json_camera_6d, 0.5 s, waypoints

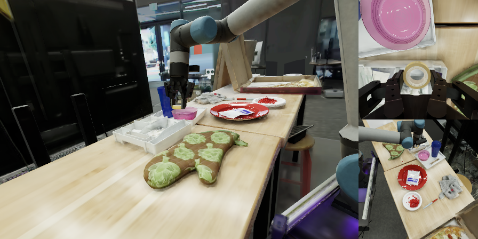R -4 -61 714, -3 99 17, 80 13 -59, 43. Camera 280, -10 -94 -33
{"arm": {"position": [-0.004, -0.061, 0.714], "rotation": [0.602, -0.114, 0.791, 0.798, 0.125, -0.589], "gripper": 0.043}}

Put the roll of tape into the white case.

{"arm": {"position": [-0.035, -0.036, 0.692], "rotation": [0.609, -0.077, 0.789, 0.792, 0.120, -0.599], "gripper": 0.002}}
